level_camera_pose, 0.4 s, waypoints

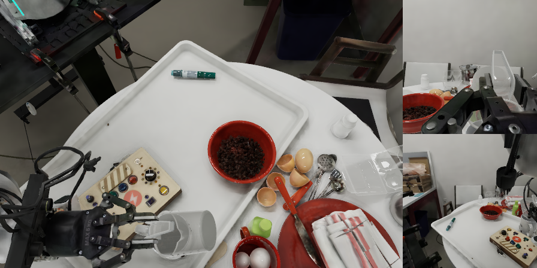R -87 470 65, 99 -16 1, 2 0 -100, 27. Camera 659, -1 89 46, 100 1 0
R478617266599484501502500400027

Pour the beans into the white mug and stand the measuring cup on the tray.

R478617267599485502502500400000
